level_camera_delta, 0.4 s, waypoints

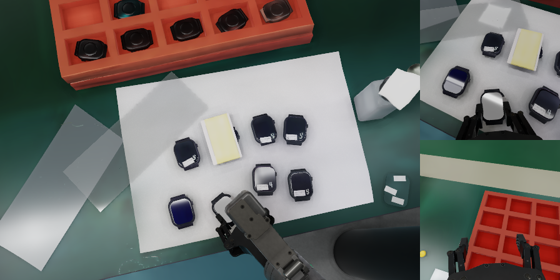R 636 557 489, -40 58 71, 88 2 48, 72. L 40 739 39, -46 70 55, 76 0 65, 31. Camera 768, 1 98 22, 100 -1 0

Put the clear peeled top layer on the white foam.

L500500501500500500510
